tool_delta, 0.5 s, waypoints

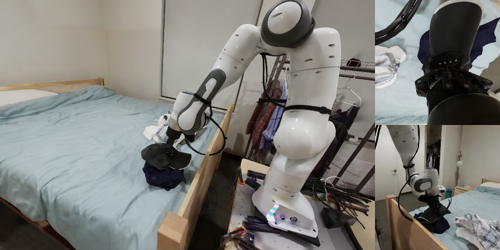R -69 464 633, -25 97 1, -8 -1 -100, 9. Camera 587, 4 41 91, 100 -10 0

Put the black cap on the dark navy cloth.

R505503502501500500491
